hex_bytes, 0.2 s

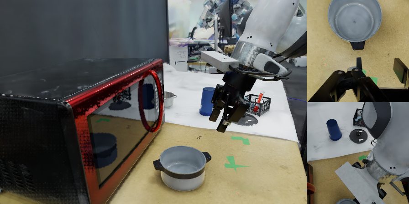R 166 257 506, -35 93 2, -10 -6 99, 55. Camera 394, -2 35 94, 100 4 0

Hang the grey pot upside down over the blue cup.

8187C182282F8077B260B
